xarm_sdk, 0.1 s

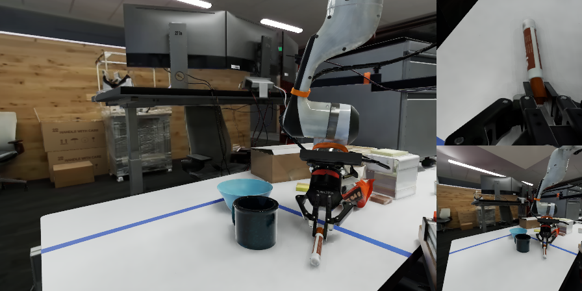R 275 -181 19, -5 70 -71, 100 9 1, 19. Camera 177 389 302, 54 -83 -13, -84 -55 -2
arm.set_servo_cartesian([275.2, -181.1, 18.7, 179.0, -44.7, 95.7])
arm.set_gripper_position(182)

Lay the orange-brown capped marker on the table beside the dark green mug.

arm.set_servo_cartesian([273.4, -181.9, 17.7, 180.1, -44.9, 95.4])
arm.set_gripper_position(313)
